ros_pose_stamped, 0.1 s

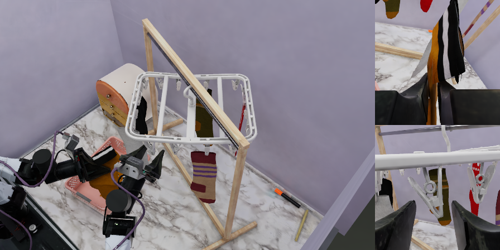R 350 -109 459, 87 25 42, 28 -96 -2, 49. L 273 51 288, 87 -48 6, -45 -75 50, 11. Camera -86 -638 1371, 48 43 -76, 67 -74 0
right_pose: {position: {x: 0.3498, y: -0.1087, z: 0.4591}, orientation: {x: -0.534, y: -0.070, z: -0.833, w: 0.126}}
right_gripper: {position: 0.0494}
left_pose: {position: {x: 0.2727, y: 0.0514, z: 0.2882}, orientation: {x: 0.686, y: 0.005, z: 0.634, w: 0.357}}
left_gripper: {position: 0.0114}

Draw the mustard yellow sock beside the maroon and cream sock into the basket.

right_pose: {position: {x: 0.3495, y: -0.1099, z: 0.4609}, orientation: {x: -0.534, y: -0.064, z: -0.834, w: 0.124}}
right_gripper: {position: 0.0495}
left_pose: {position: {x: 0.2878, y: 0.0815, z: 0.2635}, orientation: {x: 0.744, y: 0.025, z: 0.563, w: 0.359}}
left_gripper: {position: 0.0000}
